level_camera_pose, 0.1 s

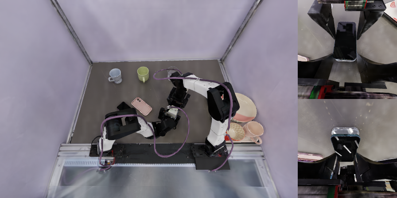R 145 808 392, -1 100 -1, 87 0 -50, 72. L 114 829 335, 44 36 82, 88 3 -48, 75. Camera 857, -3 87 48, 100 4 0
R536702348499600499587500450072 L528707334544536582588503452075

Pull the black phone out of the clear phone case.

R536699348498600500588502452057 L528709334543538582587505451066
